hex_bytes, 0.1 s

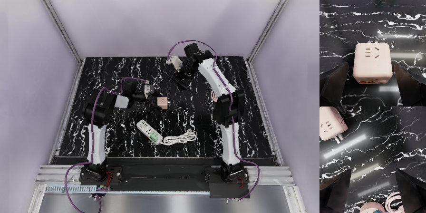R 111 812 613, -43 87 22, 41 -2 91, 77. L -13 911 556, 98 19 1, 1 0 -100, 82. Camera 955, -1 87 50, 100 2 0

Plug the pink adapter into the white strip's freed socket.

8008008008008008001C78008008008008008000BB
